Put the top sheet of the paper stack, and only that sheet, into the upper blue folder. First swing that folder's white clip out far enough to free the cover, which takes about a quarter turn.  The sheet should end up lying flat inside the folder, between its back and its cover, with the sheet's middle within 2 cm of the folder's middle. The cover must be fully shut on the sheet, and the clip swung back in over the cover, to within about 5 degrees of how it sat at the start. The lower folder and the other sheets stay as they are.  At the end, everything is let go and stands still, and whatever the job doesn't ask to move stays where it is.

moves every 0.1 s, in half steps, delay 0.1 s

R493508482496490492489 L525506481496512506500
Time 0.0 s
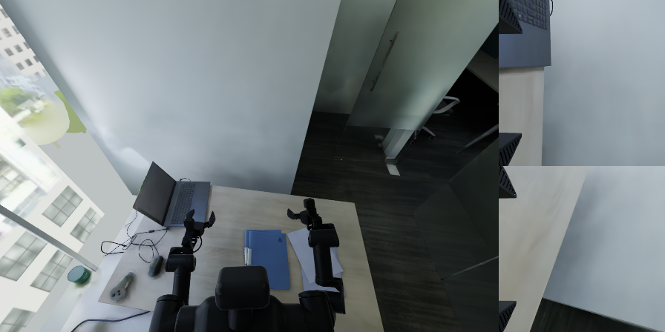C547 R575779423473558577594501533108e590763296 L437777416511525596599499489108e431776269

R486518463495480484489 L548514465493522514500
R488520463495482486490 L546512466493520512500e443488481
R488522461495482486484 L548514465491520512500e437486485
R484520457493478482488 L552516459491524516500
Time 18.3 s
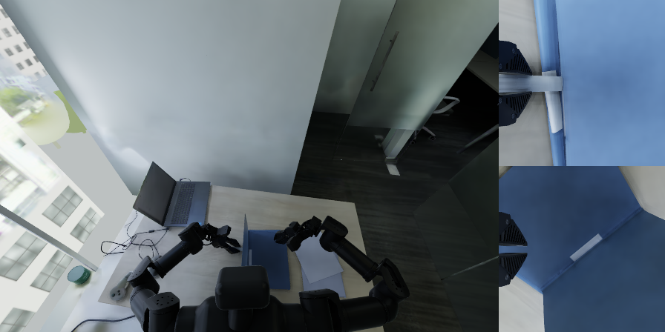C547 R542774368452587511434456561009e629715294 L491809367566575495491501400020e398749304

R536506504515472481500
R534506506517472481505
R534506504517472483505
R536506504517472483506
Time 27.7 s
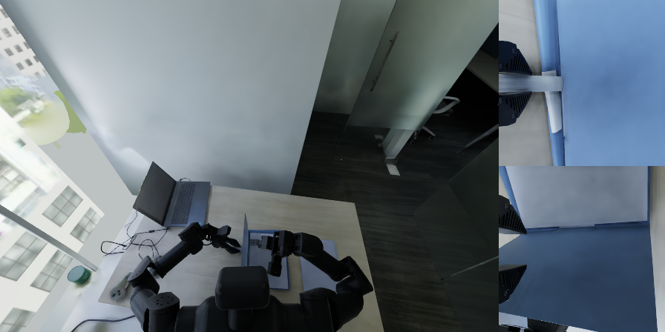C547 R513759356460585534410457502038e611741305 L491809367566575495491501400020e398749304

R506438494502500498505
R500476502e507480510
Re510486501
hold
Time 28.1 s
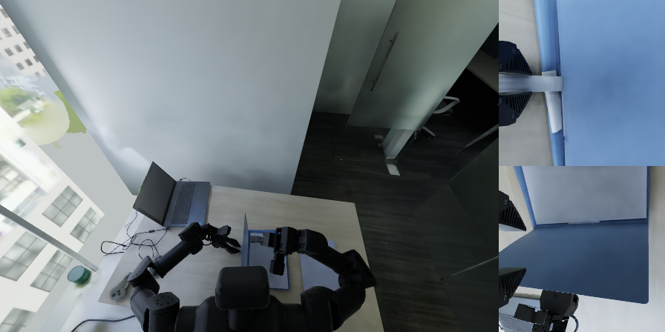C547 R514749355461585535409458501044e613735310 L491809367566575495491501400020e398749304

hold
hold
R470502500
R440502501
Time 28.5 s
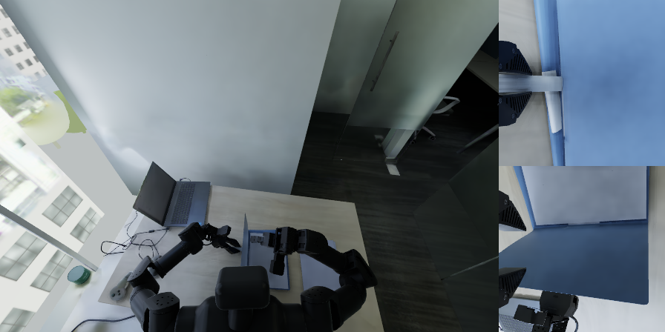C547 R513749355461585535409458502044e612734311 L491809367566575495491501400020e398749304

R436500499e463494548
R444510503e478482539
R449520513
R461538514
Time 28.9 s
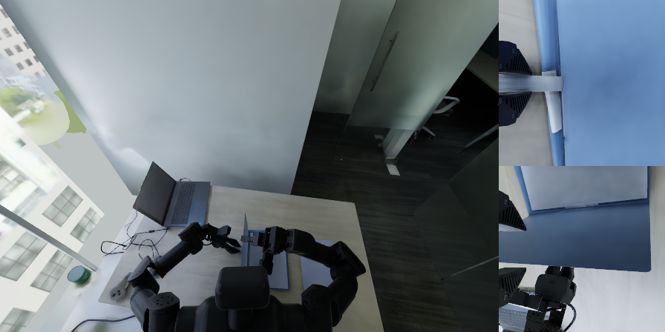C547 R502750356461585535409458502044e606734319 L491809367566575495491501400020e398749304

R479550515e506492500
R526540509e549466477
R566522506
R564510505
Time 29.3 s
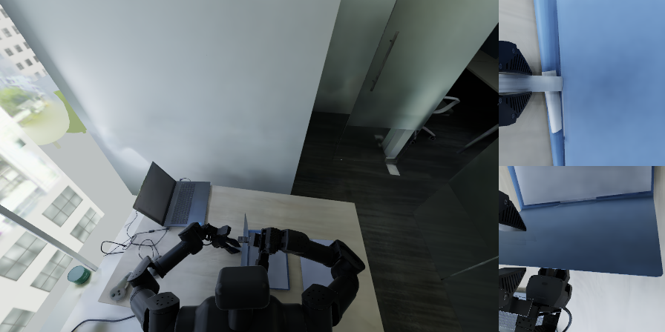C547 R501758358460585534410457501044e607732318 L491809367566575495491501400020e398749304

R564508503502502500500
R570508500
R572508500500502500500
R570514500500502506500
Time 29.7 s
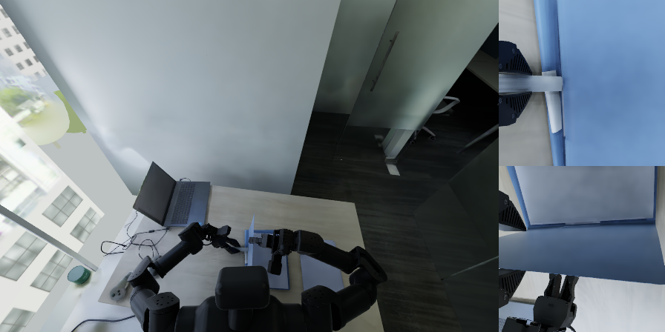C547 R514759358459584535410456501044e621722307 L491809367566575495491501400020e398749304

R572520502499502512500
R574526500499502510500
R570536500500502506500
R568546500500502504500
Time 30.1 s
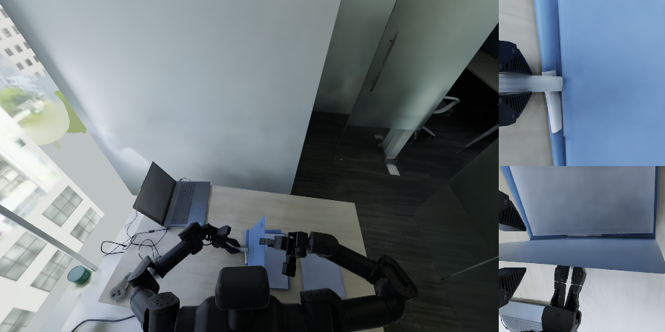C547 R526762358451580536415448500044e631705292 L491809367566575495491501400020e398749304

R562548497498502504500
R560554497496502504500
R558558497498502506500
R554554497498502506500
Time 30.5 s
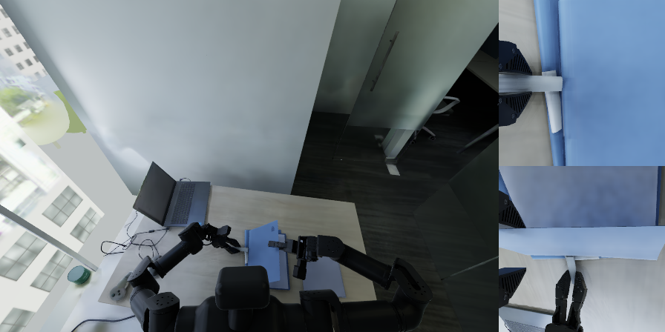C547 R536770358447577536418443500044e633692285 L491809367566575495491501400020e398749304

R550560497498502506500
R544564498498502506500
R540562496498502504500
R534562498498500506500
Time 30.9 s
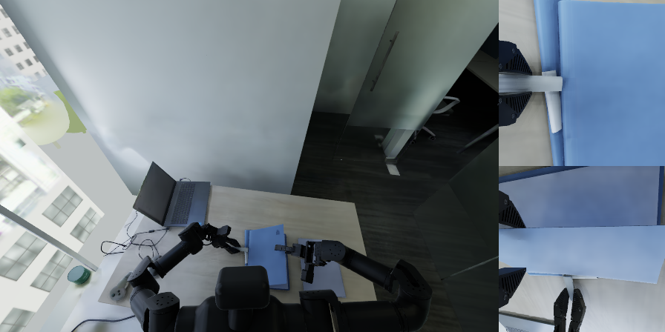C547 R545781358443574536421439500044e633690284 L491809367566575495491501400020e398749304

R530570498498500508500
R526568495498502508500
R524566493498502506500
R526570493500502506500
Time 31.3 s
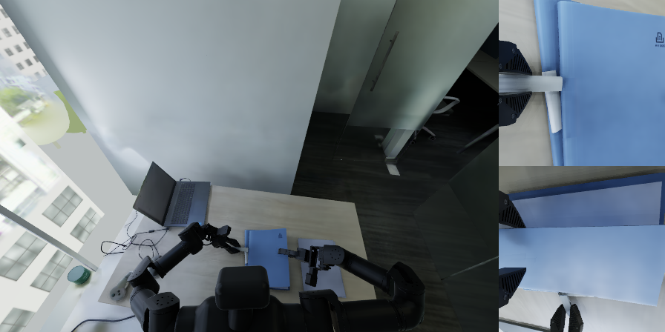C547 R550794358439571535424435501044e633695285 L491809367566575495491501400020e398749304

R518546495
R519534491
R518526493
R527520487
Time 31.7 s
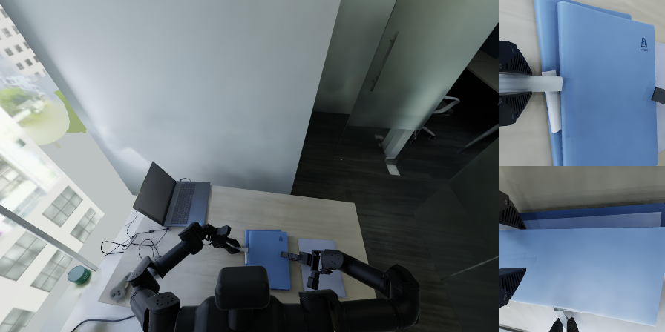C547 R554802357437569536426433501044e633699285 L491809367566575495491501400020e398749304

R529504484
R513496515500500492500
R492494542499500488500
R469486558503500490500
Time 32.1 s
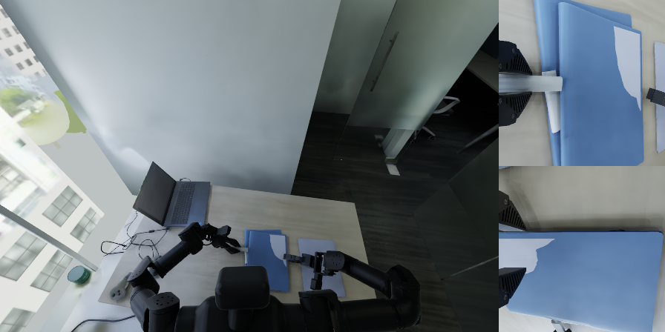C547 R558804357440572535423436502044e633699285 L491809367566575495491501400020e398749304

R463490556503500488500
R454500544501500488500
R452500537503500490500
R463502522502498494500
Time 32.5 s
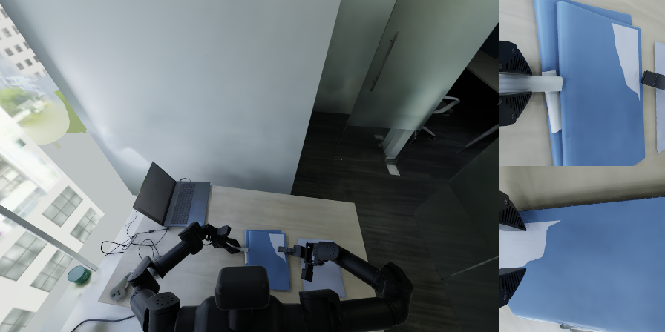C547 R551804366448578535418443502044e632709289 L491809367566575495491501400020e398749304

R469500518500498494500
R477504517500500492500
R475500517
R481500513500500496500
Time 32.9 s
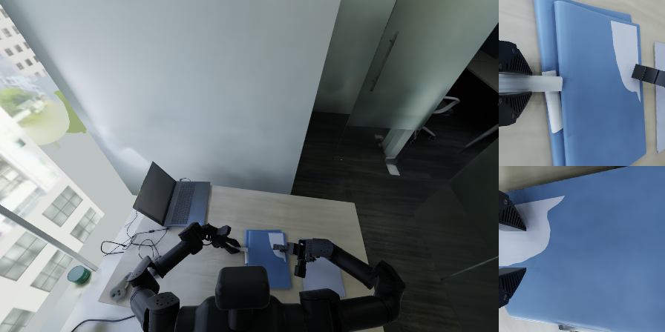C547 R545805369451580535415448502044e629716293 L491809367566575495491501400020e398749304

R487502513
R487500511502500498500
R494506504
R498510498
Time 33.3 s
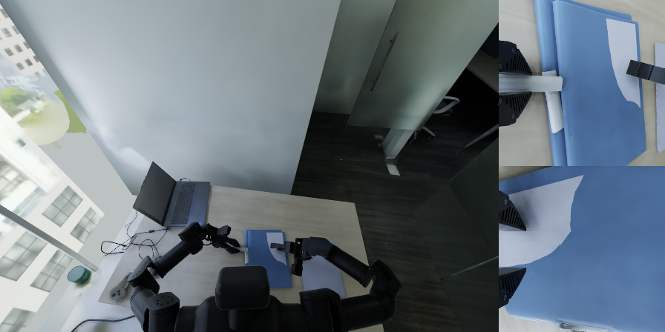C547 R542806371453581535414449501044e628719294 L491809367566575495491501400020e398749304

R500514494
R500512492
R500510492
R500508492
